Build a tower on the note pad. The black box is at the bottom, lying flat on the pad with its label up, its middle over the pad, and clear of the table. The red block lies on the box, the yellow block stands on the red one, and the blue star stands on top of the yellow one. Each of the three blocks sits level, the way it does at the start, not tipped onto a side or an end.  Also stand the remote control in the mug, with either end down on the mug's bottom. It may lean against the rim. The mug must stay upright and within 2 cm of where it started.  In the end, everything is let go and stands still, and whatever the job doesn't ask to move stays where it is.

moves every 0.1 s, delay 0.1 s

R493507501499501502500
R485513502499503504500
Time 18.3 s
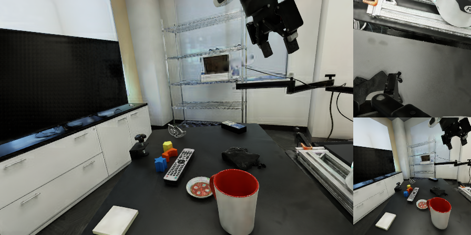C516 R565501361539592499507496400087e651426328

R466530505497507509500
R451545507495512513500
R441558513494517516500
R437565519493521517500
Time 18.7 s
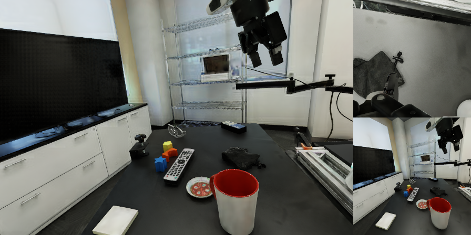C516 R555509362529596496503495400087e647424330

R439569528495526518500
R442570536496529519500
R451569547499533519500
R460568555501535518500
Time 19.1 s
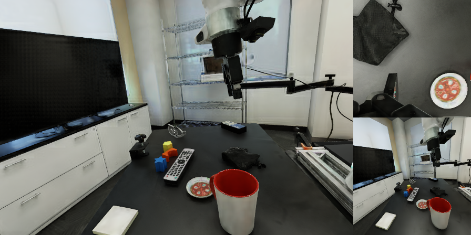C516 R537529371507599488481489402087e635420334

R476565565504537517500
R488563571507538515500
R506558576510539513500
R519553578512538511500
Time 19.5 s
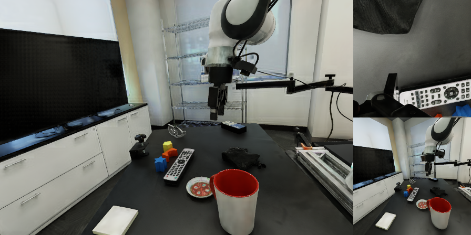C516 R529549389485599494450487415087e620418340

R535546577515537508500
R547540576516536506500
R559532570518534504500
R567526566519532502500
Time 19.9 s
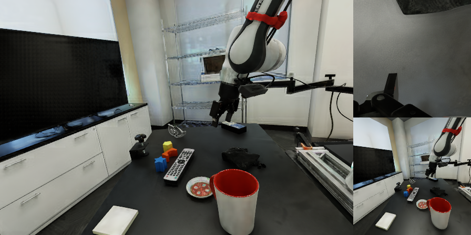C516 R539562412478596516423492437087e606419346

R568518556519528500500
R566512547518524499500
R552507534514518498500
R540504524510514498500
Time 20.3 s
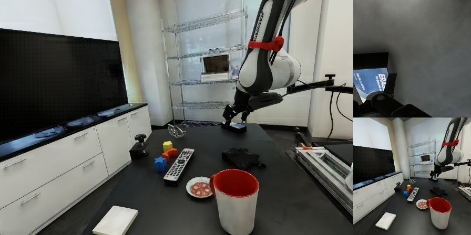C516 R559568428485591538409501460087e596422352

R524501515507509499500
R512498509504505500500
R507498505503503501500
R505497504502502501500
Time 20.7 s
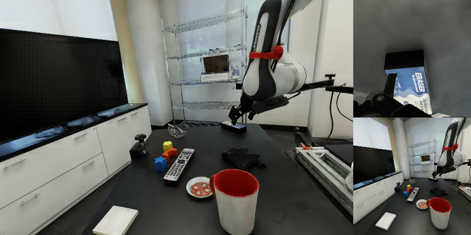C516 R565569432489589545406505467087e592423355

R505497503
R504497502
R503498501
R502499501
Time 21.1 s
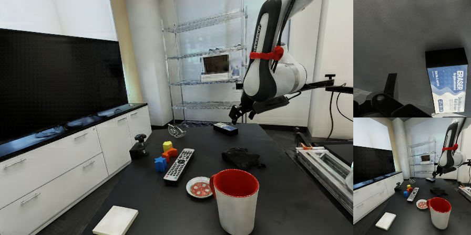C516 R566569433490588546405505468087e592423355

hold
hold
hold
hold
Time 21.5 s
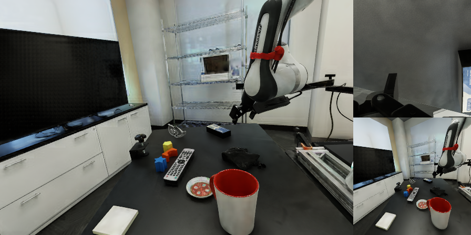C516 R567569433490588546405505469087e592423355

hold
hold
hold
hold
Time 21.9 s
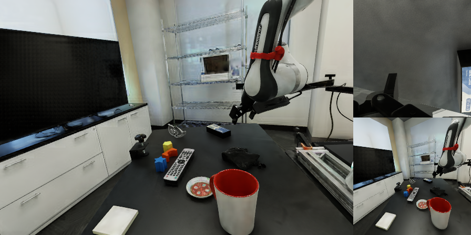C516 R567569433490588546405505469087e592423355

R495500502
R490501505500499500500
R476503512499496501500
R463505518498494501500
R453515523497490502500
R449525526496488501500
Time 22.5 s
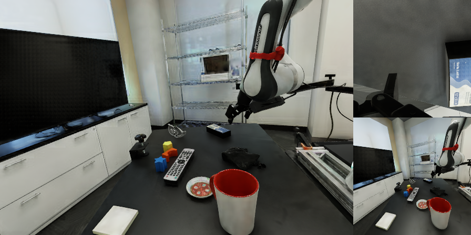C516 R560568435485588546407503464087e591424357

R459536526496489500500
R470545526496492499500
R479544522496495499500
R483540518498498500500
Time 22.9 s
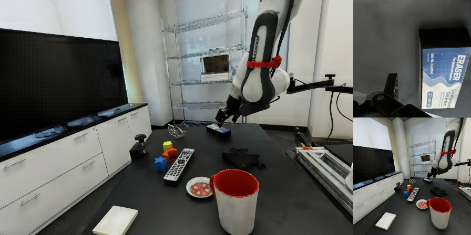C516 R550576442479589541412501453087e586431368

R485530514
R486522510
R487514506
R489508505
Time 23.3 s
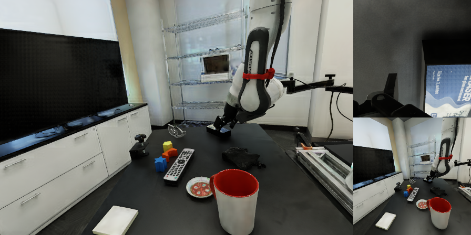C516 R548583445479589540412501453087e582436374

R491505504
R492503503
R493503502
R493503502
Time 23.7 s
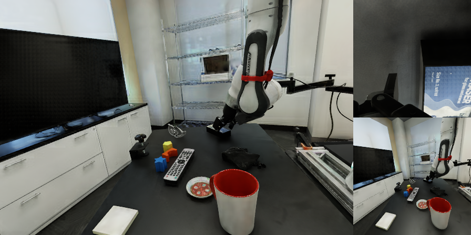C516 R548584445479589540412501453087e582437375

R494503502
R496503501
R498502501
hold
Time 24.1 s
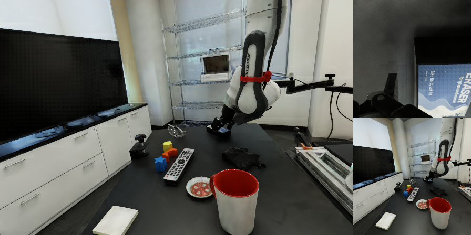C516 R546585446478589540412500452087e581438376

hold
hold
hold
hold
R501499500500500499460
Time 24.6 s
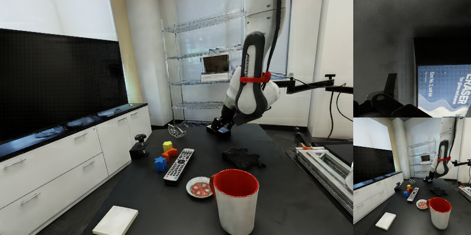C516 R546585446478589540412500453087e581438376

R501500500500500499460
R501499500500500500460
R501499499500500499460
R501499499500500499460
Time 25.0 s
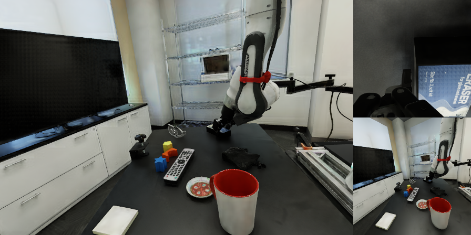C516 R546585446478589540412500453054e581438376

R501499499499500499460
R500492493499498499460
R500485488499496499460
R490474470500491499460
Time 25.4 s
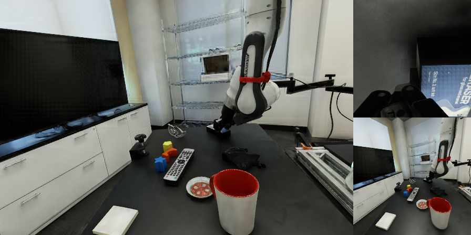C516 R546584446478589540412500453051e581437375

R481464452500486499490
R467461433499480499490
R459462421499477499490
R454467417499475499490
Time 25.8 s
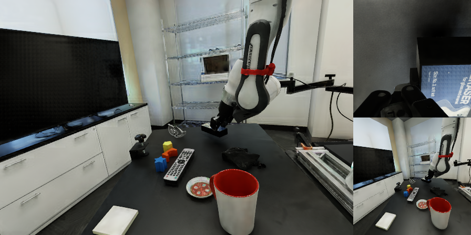C516 R536576433472589537420500440051e584431367

R452472417499474499490
R450477419499474499490
R449481422500474499490
R447484425501474499490
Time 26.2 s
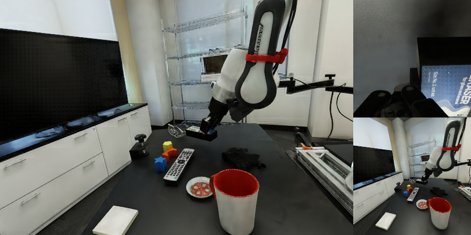C516 R520570411465589529436499423051e586426357

R446487426501473499490
R445490428501473499490
R443491431501473499490
R440493434501474499490
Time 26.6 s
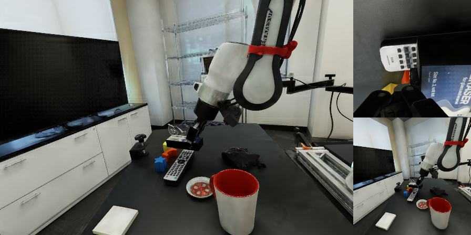C516 R503567388458589518459499409051e585425350

R437495435501475499490
R435499435500475499490
R433503435500475499490
R432507436500475500490
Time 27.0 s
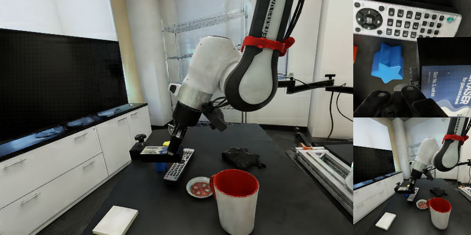C516 R484564366455589507485500401051e581426348

R431510438500476500490
R436512445500477500490
R440514450500478500490
R453515465500483500490
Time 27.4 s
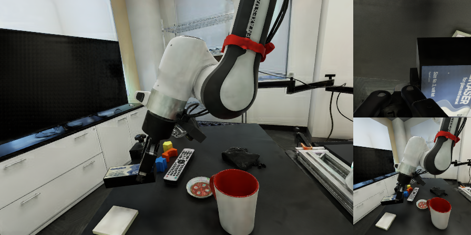C516 R466564346455589496508500400051e573431350

R464516478500487500490
R477513491500492500490
R487510499501495500490
R493506502501497500490
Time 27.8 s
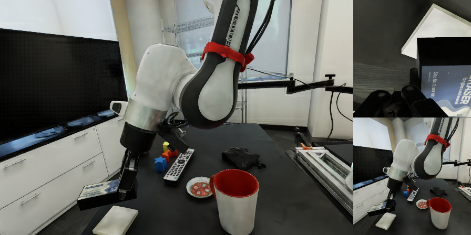C516 R456567338456589490519499402051e566436353

R496503503501497500490
R497502503
R498502503
R498503503
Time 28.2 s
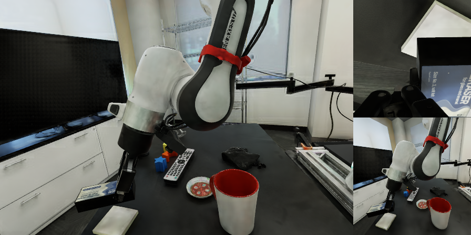C516 R455568338456589490521499402051e565437354

R499503501
R499502500
hold
hold
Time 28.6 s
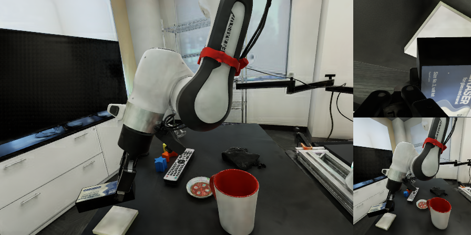C516 R455569339456589490522500403051e564438355

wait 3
R503508497
R505517493
R507528491
R506535489
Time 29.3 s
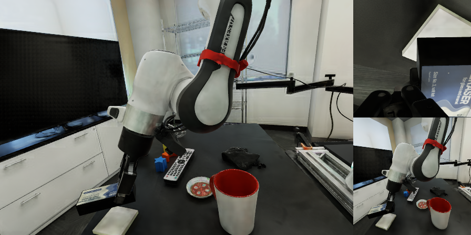C516 R456571338457590490523500403051e563439355

R503531491
R501526494499502503490
R498516497499503503490
R496510500499503503490
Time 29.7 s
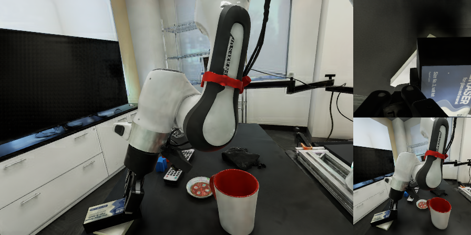C516 R458580335458590489525500403051e558443352

R495504500499503503490
R496502500499503502490
R496502500499503502490
R497501500499503502490
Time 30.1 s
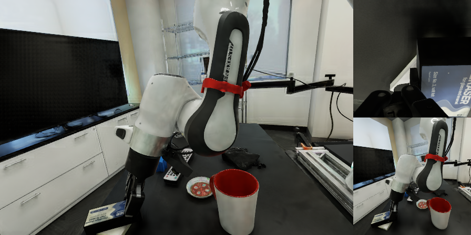C516 R458582335457590489524500403051e556444352

R497501500499503502490
R497501500499503502490
R498501500
hold
hold
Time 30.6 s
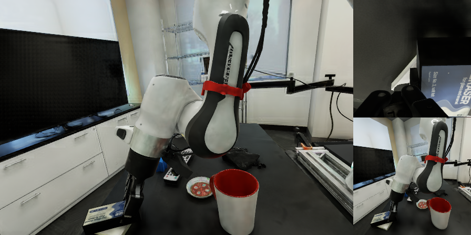C516 R457582335456589489522500403051e556444351

R500500500500500500528
R500500500500500500528
R500500500500500500528
R500499500500500500521
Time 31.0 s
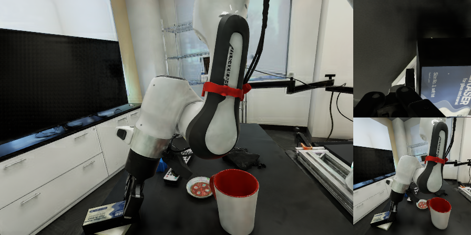C516 R457582335455589490522499402063e556445350

R503491501500500500511
R507483502
R515468504
R524453506500499499500
